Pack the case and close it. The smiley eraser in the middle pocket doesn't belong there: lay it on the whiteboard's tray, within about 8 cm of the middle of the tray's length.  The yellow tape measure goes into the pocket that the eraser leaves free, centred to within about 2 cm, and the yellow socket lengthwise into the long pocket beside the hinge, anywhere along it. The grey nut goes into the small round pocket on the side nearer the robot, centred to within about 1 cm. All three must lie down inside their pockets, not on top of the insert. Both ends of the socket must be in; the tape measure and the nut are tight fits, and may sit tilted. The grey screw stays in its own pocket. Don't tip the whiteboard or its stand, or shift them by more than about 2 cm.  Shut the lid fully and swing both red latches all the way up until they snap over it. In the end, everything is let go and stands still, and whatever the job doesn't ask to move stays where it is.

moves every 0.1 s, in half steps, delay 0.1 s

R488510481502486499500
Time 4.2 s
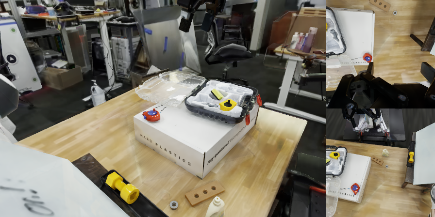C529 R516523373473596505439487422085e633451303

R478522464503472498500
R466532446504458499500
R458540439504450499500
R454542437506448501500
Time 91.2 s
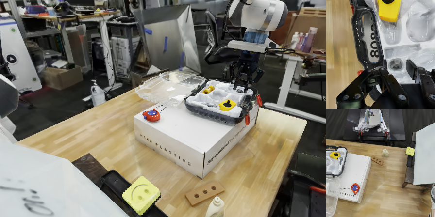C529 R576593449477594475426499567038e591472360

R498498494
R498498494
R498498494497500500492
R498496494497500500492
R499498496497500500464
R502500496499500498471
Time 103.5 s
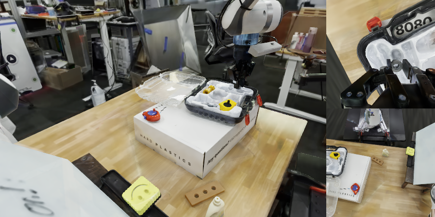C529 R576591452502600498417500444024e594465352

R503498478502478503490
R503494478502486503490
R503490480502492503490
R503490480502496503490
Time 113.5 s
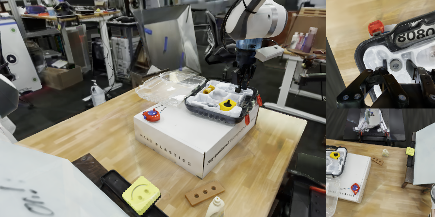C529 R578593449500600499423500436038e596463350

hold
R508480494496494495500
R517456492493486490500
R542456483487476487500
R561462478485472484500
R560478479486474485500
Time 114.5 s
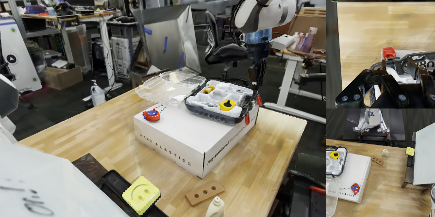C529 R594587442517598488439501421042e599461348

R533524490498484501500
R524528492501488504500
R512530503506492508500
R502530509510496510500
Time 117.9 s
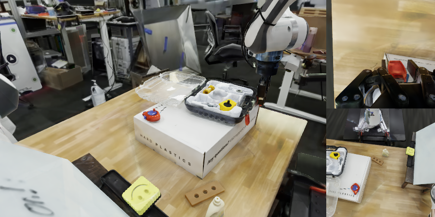C529 R598603441506600495445499416042e600463352

hold
R500500500500500500460
R500500500500500500460
R500498500500500500461
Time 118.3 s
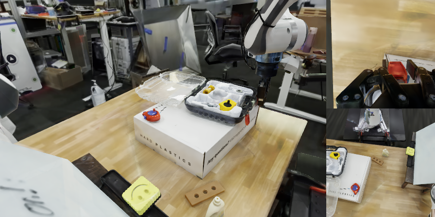C529 R598604441506600495445499416035e600463353

R500498500500500500466
R500498500500500500466
R500498500500500500466
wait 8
R502498499497500492490
R503496498491500485490
R506496495485500477490
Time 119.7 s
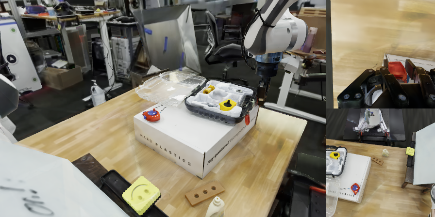C529 R598604441507600495445499416035e599464353

R508494494480500467490
R510494497475500461490
R513494497474500457490
R514494499472500454490
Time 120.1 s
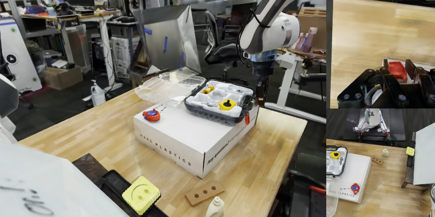C529 R598603439519597486445498416035e596466355

R516494501472500454490
R517494502475500454490
R516492505476500455490
R516492505480500460490
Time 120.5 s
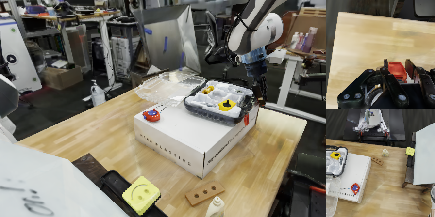C529 R599602438535590475445498417035e590471358

R515492506482500463490
R513494507488500471490
R512496509493500478490
R512496509498500484490
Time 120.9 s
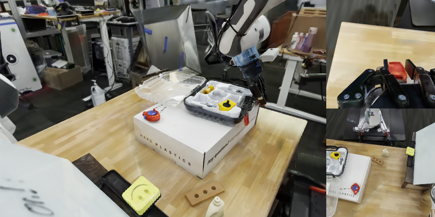C529 R600601438543585468445497417035e586475361

R512498509499500486490
R509498508500500490514
R509500508501500492511
R508502507502502496511
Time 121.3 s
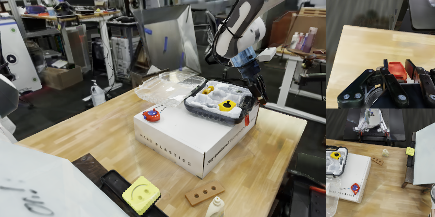C529 R600601439547582468446499416040e584477362

R507500502500502497506
hold
R496496495
R496496495
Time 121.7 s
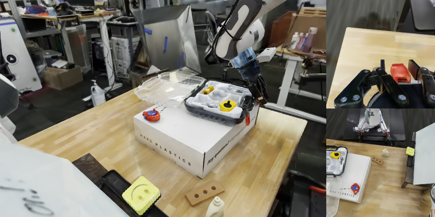C529 R601601439549581468445500417046e583478363

R496496495
R496496495
R496496495
R496496495
R496496495
R496496495
R495496496
R495496496
R496498498
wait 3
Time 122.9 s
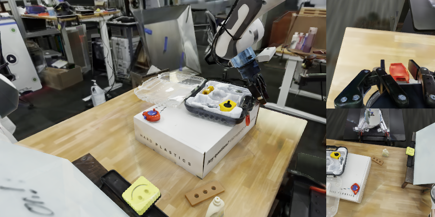C529 R601601439548581468445500417046e584477362

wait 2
R500474497504500505500
R503448498505502506500
R487414490511504514500
R475390481517506522500
R453410468521508527512
R433438456522508529512
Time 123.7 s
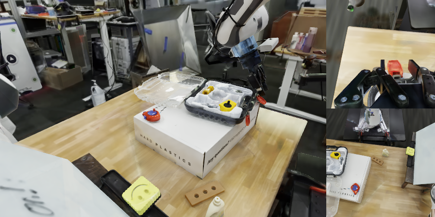C529 R597588440541587472443500418048e589470356

R417472448523508530510
R404498448523508530510
R401508450523508530508
R414508457522508529506
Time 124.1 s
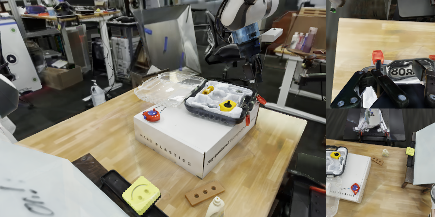C529 R584583434528594480440501420067e595461346

R415504462522508529506
R419502464522508529506
R437500470518506524505
R442500471517506522504
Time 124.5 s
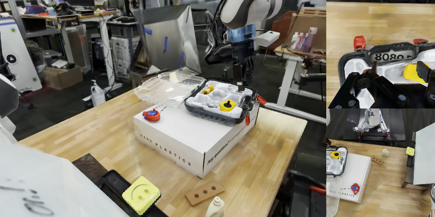C529 R572582429516598488438501422072e599458340

R449502476516506521500
R451504479515506519500
R466506486511506514500
R472506486510504513500
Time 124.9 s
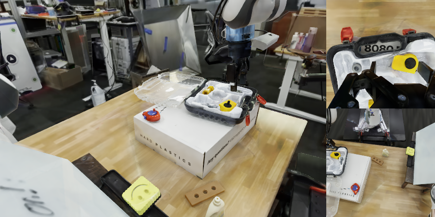C529 R565581426509599493436500423076e601455336

R475506491509504511500
R475506491509504511500
R474506492509504511500
R478506494507504510500
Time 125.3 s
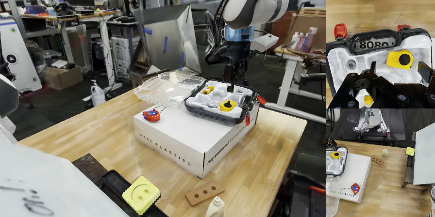C529 R562581425505600495436500424076e603455335

R480506493507504510505
R481506495507504510505
R481506495507504510500
R485506497506502508500
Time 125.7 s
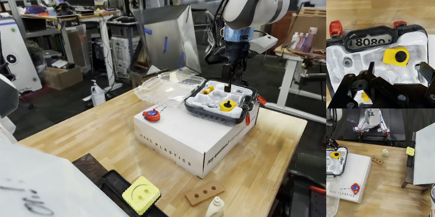C529 R560581424503600497435500424082e603454334

R489506499505502506500
R492506499505502506500
R493506500504502505500
R496508501504502505500
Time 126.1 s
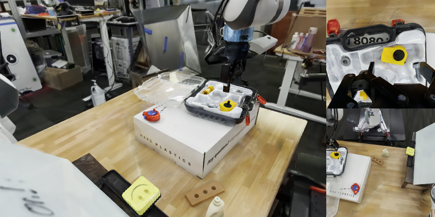C529 R559581424502600498435500424082e604454333

R496508501505502504500
R497506500
R499504498
hold
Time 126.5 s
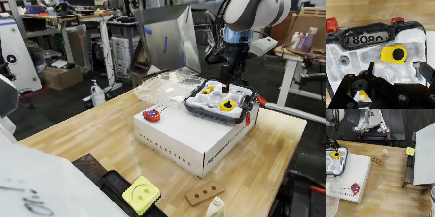C529 R558582423500600500434500425082e604454333

hold
R502498503
R502500503
hold
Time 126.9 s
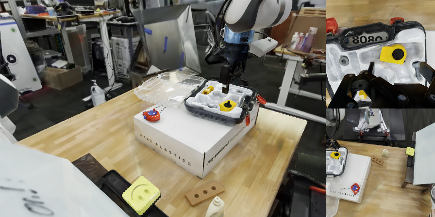C529 R558582423500600500434500425082e604454333

hold
hold
R500524497500496500500
R501544494
R501544494
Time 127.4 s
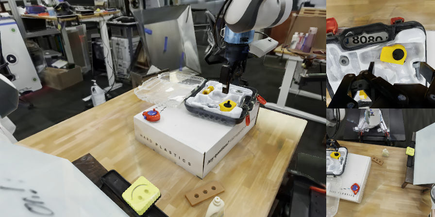C529 R558583423500600500434500425082e604454333

R500552497499494498500
R498552501499492498500
R497552502499492498500
R496542505499492498500
